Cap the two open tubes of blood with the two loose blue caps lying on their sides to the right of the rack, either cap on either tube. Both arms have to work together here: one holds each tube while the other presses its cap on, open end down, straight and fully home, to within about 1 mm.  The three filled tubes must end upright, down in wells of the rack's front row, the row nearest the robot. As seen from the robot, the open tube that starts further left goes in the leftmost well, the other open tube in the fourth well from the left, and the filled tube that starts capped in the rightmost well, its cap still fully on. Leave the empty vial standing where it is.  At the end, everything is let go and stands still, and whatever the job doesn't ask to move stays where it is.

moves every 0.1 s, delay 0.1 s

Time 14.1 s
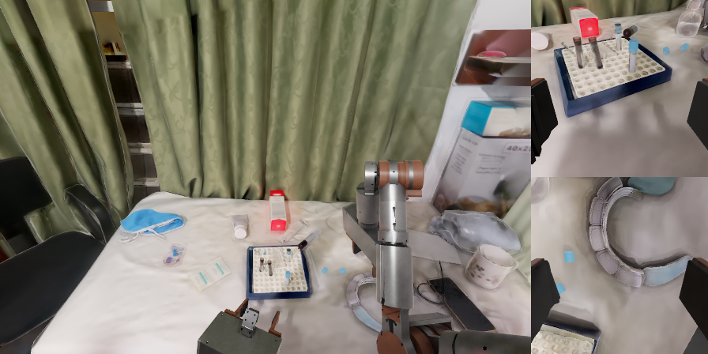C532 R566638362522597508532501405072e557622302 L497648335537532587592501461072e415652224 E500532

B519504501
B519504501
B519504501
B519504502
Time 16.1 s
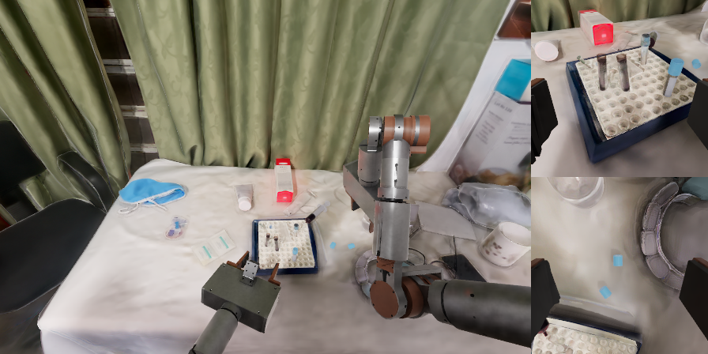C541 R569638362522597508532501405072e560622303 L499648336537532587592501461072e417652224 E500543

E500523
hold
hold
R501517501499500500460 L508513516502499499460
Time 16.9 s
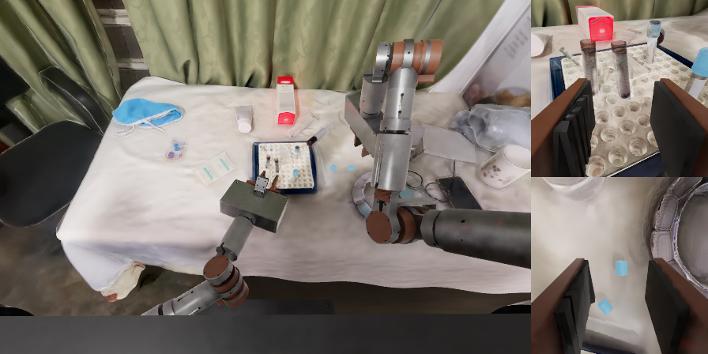C558 R571636358523597508532500405029e563613292 L508643342537527589592500462029e418639233 E500558

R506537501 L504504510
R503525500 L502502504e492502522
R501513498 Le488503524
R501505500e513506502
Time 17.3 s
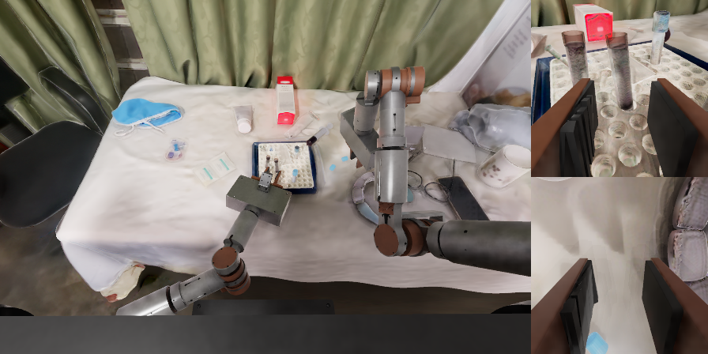C558 R572649358523597507533499406027e568618289 L509646347537526589592501462027e416640243 E500558

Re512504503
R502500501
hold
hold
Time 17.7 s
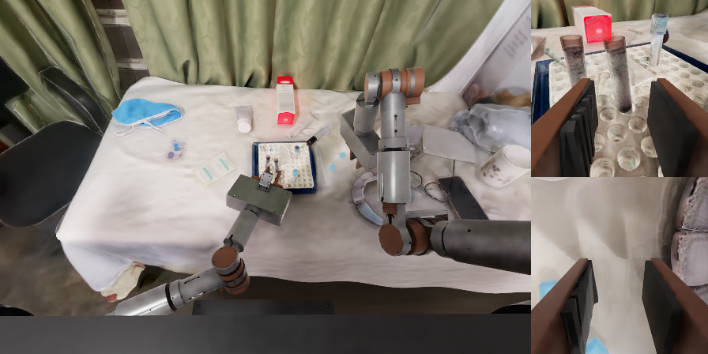C558 R572650358523597507533499405027e571619290 L510645347537526589592501462027e416640246 E500558

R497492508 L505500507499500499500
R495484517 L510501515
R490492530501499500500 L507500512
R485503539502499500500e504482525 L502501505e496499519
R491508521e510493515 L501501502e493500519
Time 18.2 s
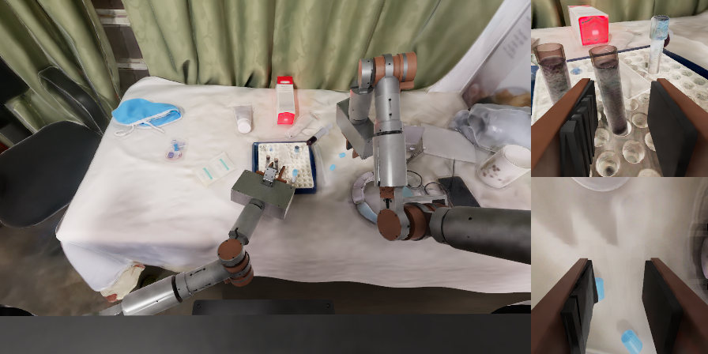C558 R569647368523597508533500406027e570614295 L512646351537526589592499462027e418640250 E500558

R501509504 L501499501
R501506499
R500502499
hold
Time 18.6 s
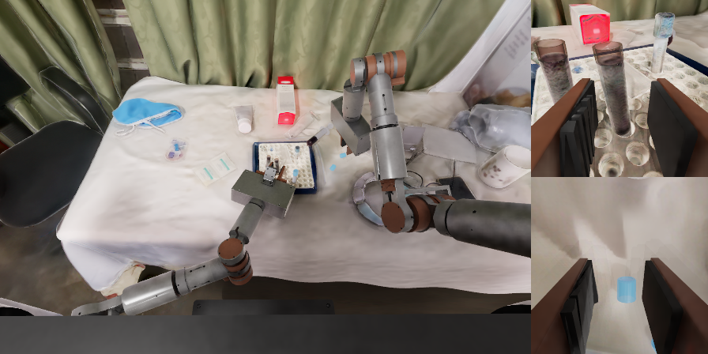C558 R568649371523597509534501406027e572613298 L512646351537526589592500462027e416640254 E500558

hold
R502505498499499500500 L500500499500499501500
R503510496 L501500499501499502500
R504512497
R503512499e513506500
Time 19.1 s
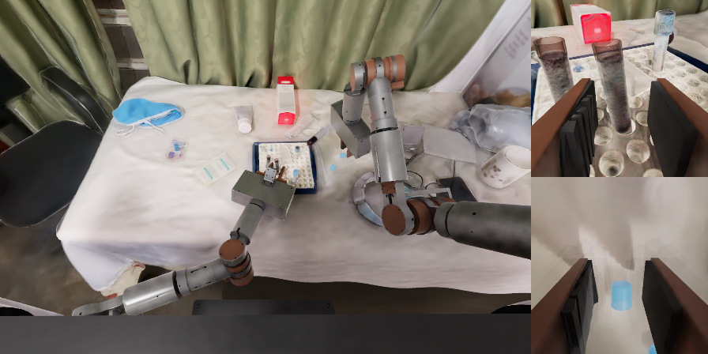C558 R568652370523597508535500406027e573614298 L512647351536526590593501462027e416640254 E500558

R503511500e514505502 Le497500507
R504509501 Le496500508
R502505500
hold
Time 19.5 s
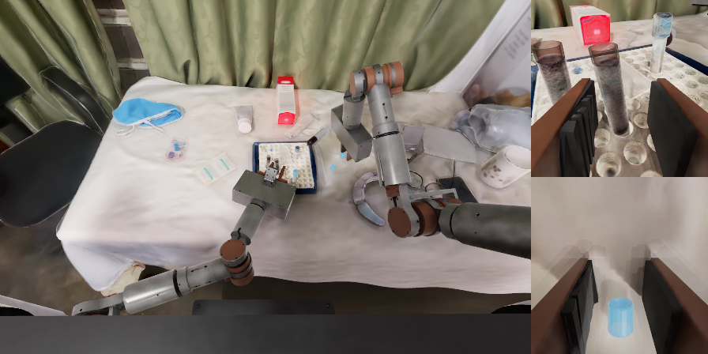C558 R569656370523597508535500406027e576616297 L513646351536526590593501462027e416639255 E500558

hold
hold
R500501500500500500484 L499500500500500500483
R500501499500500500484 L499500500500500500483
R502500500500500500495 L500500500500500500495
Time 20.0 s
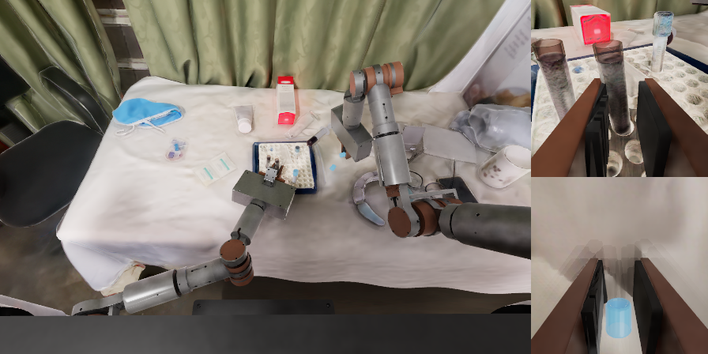C558 R569656370523597509535501406015e576616297 L512646351536526590593502462014e416639255 E500558

R501499500500500500495
R500500500500500500495
R500500500500500500505
R500493500500500500490 L501497500500500500488
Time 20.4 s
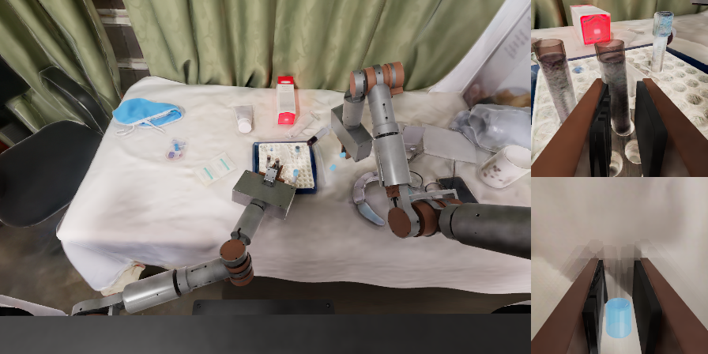C558 R569656370522597509535501406015e576616297 L513646351536526590593502462013e416639256 E500558

R501485501 L501493501500500500488
R495475498501492505490 L501490500500500500489
R488467494501485509490 L500488500500500500489
R479468489502472517490 L500482500500500500489
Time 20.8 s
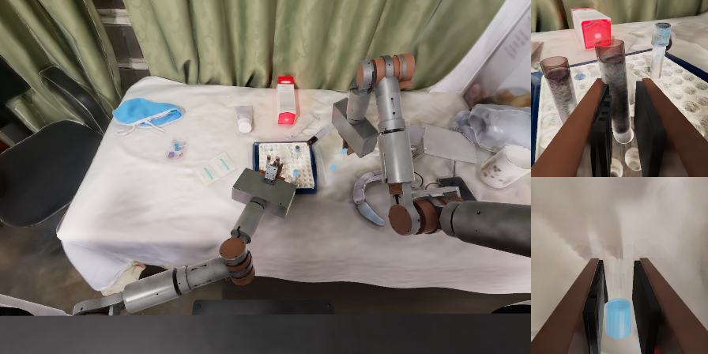C558 R568648369517598510543502410015e577616298 L513644351536526590593502462012e416639256 E500558

R470470485503459525490e520510499 L500477500
R470471483509458525490e521514494 L500471494500513499490
R471471484515459524490 L500466488500526499490
R470471483519461523490 L496466485500530500490
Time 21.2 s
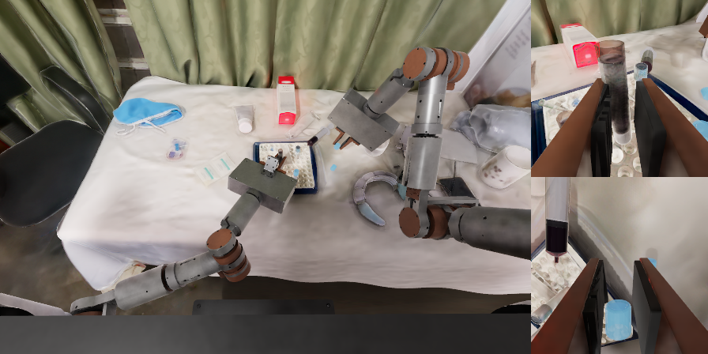C558 R554634363472594518581533452015e584620297 L513632349549526583586501449012e411639260 E500558

R470471483521462523490 L497466484501533499490
R470471482525464523490 L496466484501533499490e435473569
R469471481530468524490 L494467485501533501490e439457574
R469472481534473523490 L496476492501521500490
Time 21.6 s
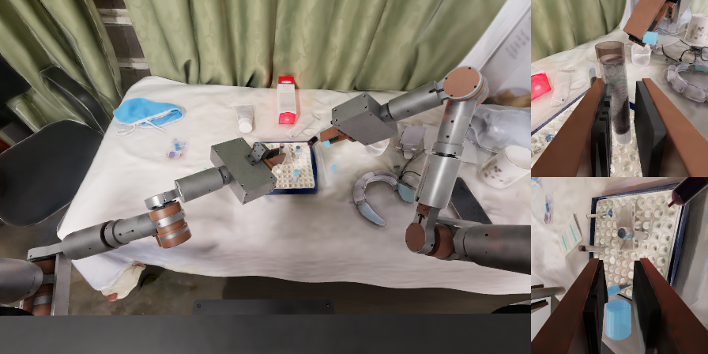C558 R540620355430568520571567521015e588627289 L513618341584526549550500414012e385632284 E500558

R470472481536476523490e508520464 L496488499501509500490
R470473480537479523490e505517463 L499496498500504500490
R469474479539481523490
R469474479541489523490 Le506508490
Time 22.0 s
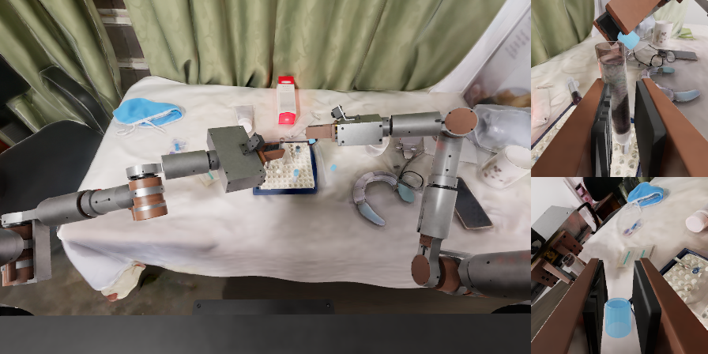C558 R526605348405525519530553580015e589634274 L512612340590525536537500407012e376623298 E500558

R470471481542495525490 Le507510488
R475481484533497521490e490504472
R481491487524498515490e499502485
R491503492511498506490
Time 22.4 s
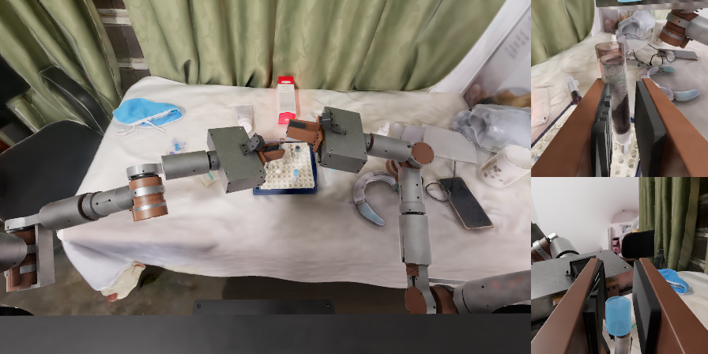C558 R514595340402483513512505599015e584637260 L512612340590525536537500407012e377625296 E500558

R499510499 Le508510488
R501506500 Le507509489
Re507502499
Re507502500
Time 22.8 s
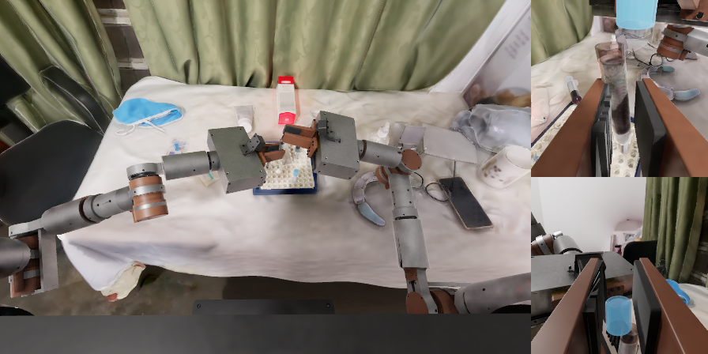C558 R513597339403480511511500599015e584637259 L512612340590525536537500407012e378626293 E500558

hold
hold
hold
hold
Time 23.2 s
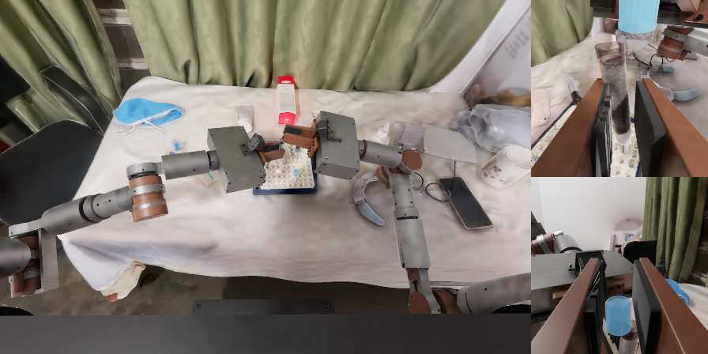C558 R513597339403480511511500599015e586637259 L512612340590525536537500407012e378627293 E500558

hold
hold
R496499502
R491498503
